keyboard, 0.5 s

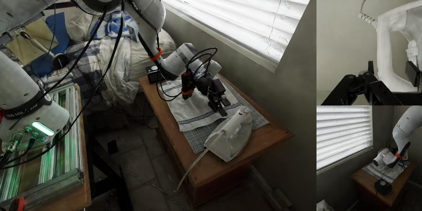R 175 447 360, 26 1 -97, -1 100 1, 53. Camera 832, -11 73 67, 99 15 0

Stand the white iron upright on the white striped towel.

> d10 s43 k1 e1 x1
